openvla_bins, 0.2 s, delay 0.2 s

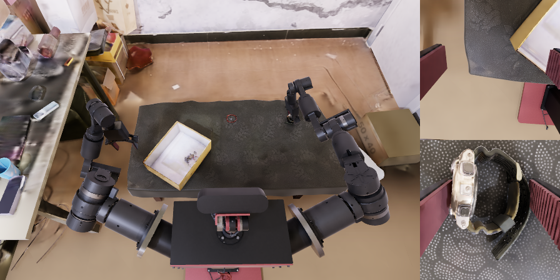R 520 -133 1546, 32 35 88, 35 82 -45, 64. L -408 40 1221, 4 46 89, 100 -7 -1, 86. Camera 1327, -2 -48 -88

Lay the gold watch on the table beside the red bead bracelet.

127 128 128 127 128 128 167 128 128 128 128 128 128 255
